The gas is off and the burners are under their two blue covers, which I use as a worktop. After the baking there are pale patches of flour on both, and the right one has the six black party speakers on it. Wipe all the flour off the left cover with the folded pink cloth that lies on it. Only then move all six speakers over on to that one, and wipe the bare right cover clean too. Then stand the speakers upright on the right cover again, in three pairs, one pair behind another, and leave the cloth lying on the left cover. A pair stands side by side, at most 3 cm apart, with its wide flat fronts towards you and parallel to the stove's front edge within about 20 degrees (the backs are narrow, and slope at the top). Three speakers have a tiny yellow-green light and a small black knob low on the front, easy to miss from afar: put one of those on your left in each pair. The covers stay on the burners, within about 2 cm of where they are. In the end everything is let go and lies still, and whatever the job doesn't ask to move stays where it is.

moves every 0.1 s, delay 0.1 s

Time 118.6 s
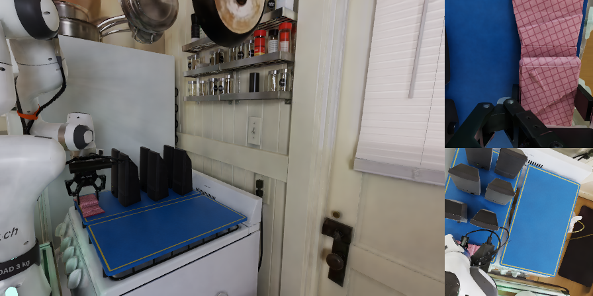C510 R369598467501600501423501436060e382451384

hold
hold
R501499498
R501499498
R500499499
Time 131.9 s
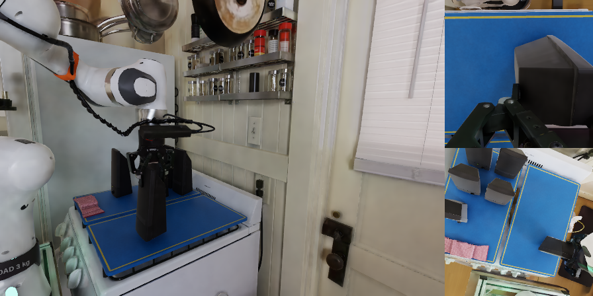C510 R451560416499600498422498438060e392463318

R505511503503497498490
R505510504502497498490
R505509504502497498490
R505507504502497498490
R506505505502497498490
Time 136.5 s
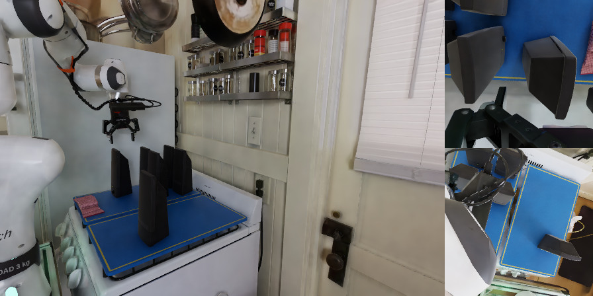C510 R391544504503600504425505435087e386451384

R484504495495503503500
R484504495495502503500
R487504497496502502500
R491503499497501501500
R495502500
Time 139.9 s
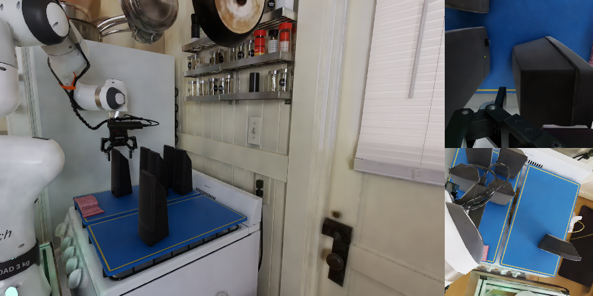C510 R388564504500600500422500437087e383454392

hold
hold
hold
R499500500500500500460
R499500500500500500460
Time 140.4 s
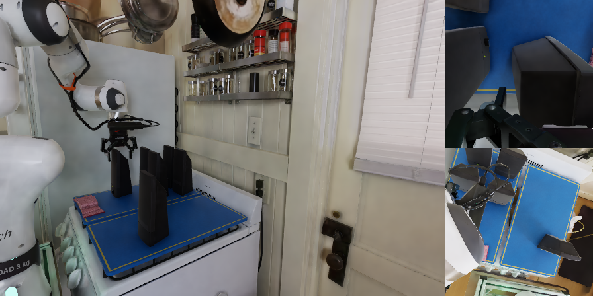C510 R388564504500600500423500437084e383454392

R499499500500500500460
R499499500500500500460
R499499500500500500460
R500500500500500500460
R500500500500500500460
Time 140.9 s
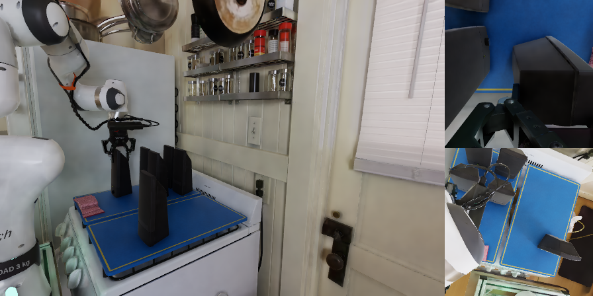C510 R387564504500600500423500437059e383454392

R500500500500500500460
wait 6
R500492502
R500484504
R500476507
R500469508
R500471507
R501476504
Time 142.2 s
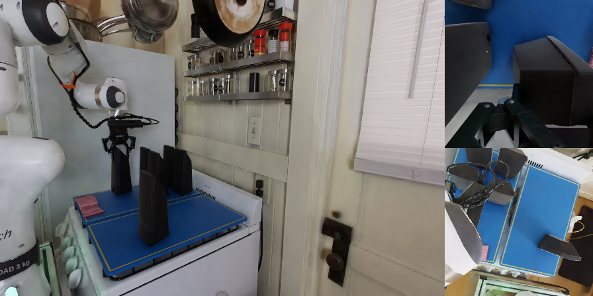C510 R387561506500600502423501436059e383454392

R502482501
R502486499
R502487498
R502488499
R501491499
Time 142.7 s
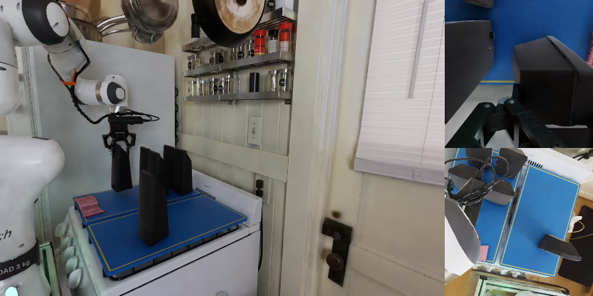C510 R387557506500600501423500437059e384454392

R501495499
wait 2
R501502500
R501502500
R501502500
R501502500
R501502500
R501502500
R501502500
R501502500
R502502499
R503501498
R510501487
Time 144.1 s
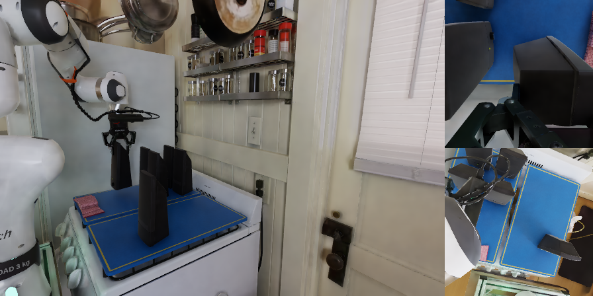C510 R387556506500600500423500437059e384453390

R517500477
R528499458
R535496442
R540494430
R542494424503498502490
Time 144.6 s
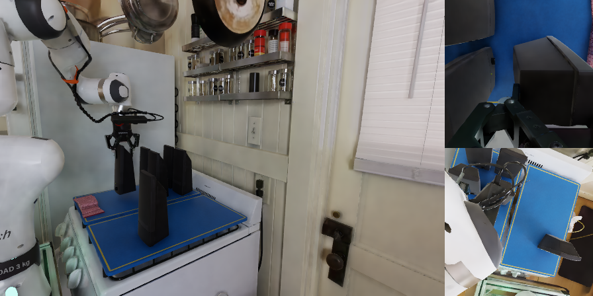C510 R398558493502600496421499438059e388451382

R542494422504498502490
R542495423505497502490
R541496425505497502490
R541497426506497502490
R540497427506497502490
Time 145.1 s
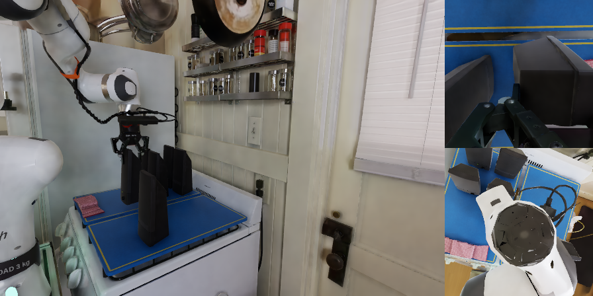C510 R418557465502600496421499438059e394450358

R540497428505497502490e499516421
R535498434505497503490e494517430
R530500440504496502490
R520503457503496502490
R511506472503497501490
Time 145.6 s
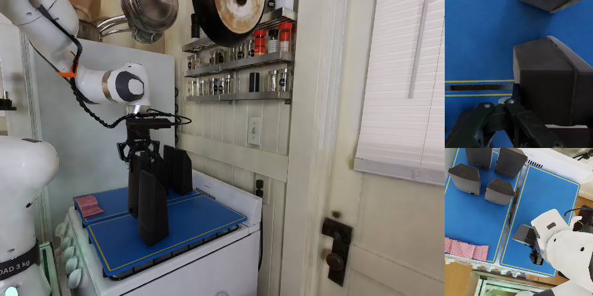C510 R434558442501600498422500438059e394453337

R502507486502497501490
R499507495502497501490
R499507500502497501490
R500507502503497501490
R501508504503498500490
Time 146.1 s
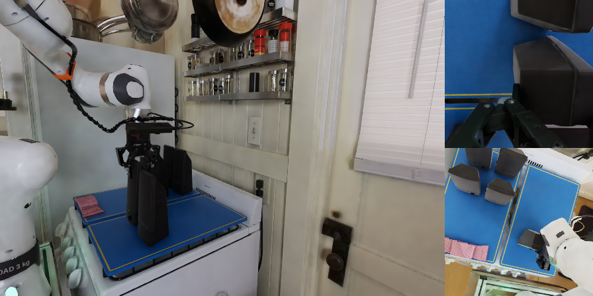C510 R434560437500600497422498437059e394455332

R502510505503498500490
R502510506503498500490
R503509506503498500490
R503506506503498500490
R503504506503498500490
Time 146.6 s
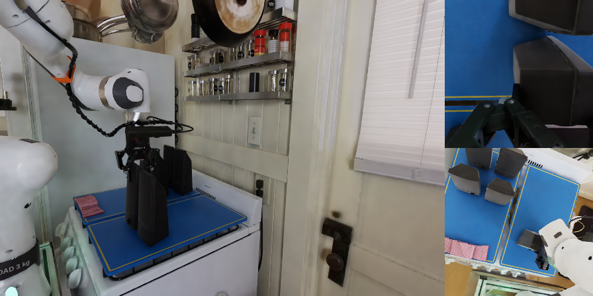C510 R434563436500600497422498437059e394455333

R503502507503498500490
R503502507503498500490
R503502507503498500490
R502502505503498500490
R501501503
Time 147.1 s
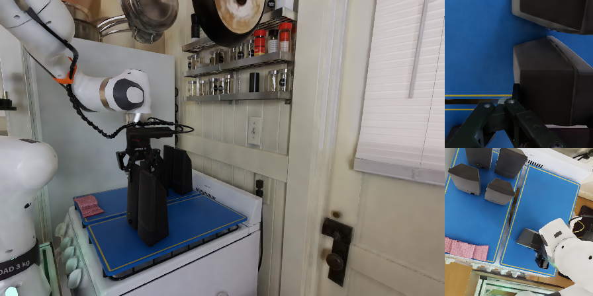C510 R434563438500600499423500436059e394455333

hold
hold
hold
hold
R498499498500500500528
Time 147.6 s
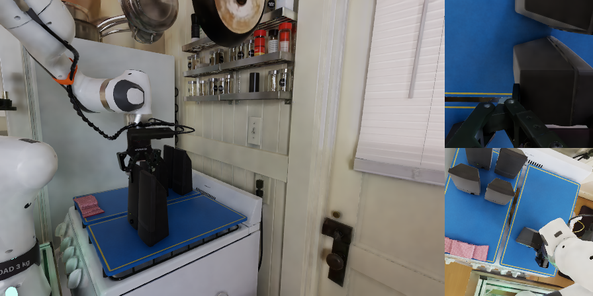C510 R434564438500600500423500436059e394455333

R497499497500500500528
R495499494500501500528
R494500492500501500527
R494497491499501500519
R494495491499501500511
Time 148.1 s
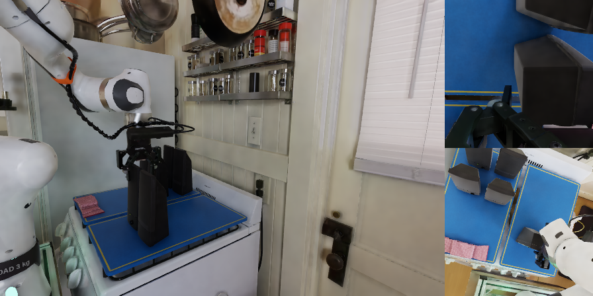C510 R434563438500600502424501435084e394455331

R495476493
R495458494
R495448507497501500500
R494445520497502501500
R490462542497502502500
